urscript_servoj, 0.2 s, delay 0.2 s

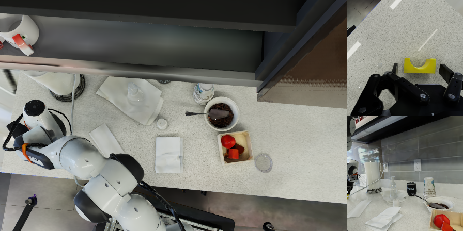R joints 42 37 24 -103 9 141 93, 249 633 23, -27 22 -94, 62 78 1, 88. Camera 232 20 1462, 19 5 -98, 27 -96 0
servoj([0.7354, 0.6384, 0.4143, -1.7922, 0.1488, 2.4609, 1.6188])
rq_move(2)

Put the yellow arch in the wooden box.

servoj([0.7352, 0.6506, 0.4158, -1.7805, 0.1429, 2.4541, 1.6269])
rq_move(1)
